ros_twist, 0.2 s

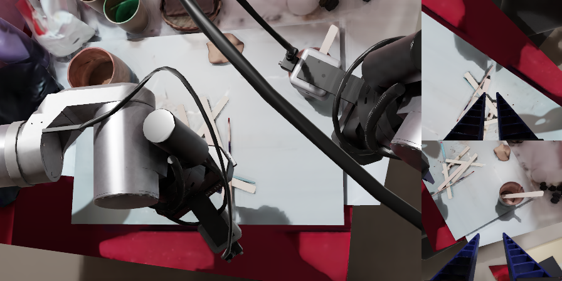R 294 -200 162, 19 38 -91, 90 -44 0, 39. L 198 -2 58, -14 -11 -98, -60 80 -1, 19. Camera 136 -204 859, 17 25 -95, 4 -97 -25

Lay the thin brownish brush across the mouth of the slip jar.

right_twist: {linear: {x: 0.000, y: 0.000, z: 0.000}, angular: {x: 0.00, y: 0.00, z: 0.00}}
right_gripper: {position: 0.040}
left_twist: {linear: {x: -0.026, y: -0.030, z: -0.013}, angular: {x: 0.10, y: -0.15, z: -0.68}}
left_gripper: {position: 0.018}
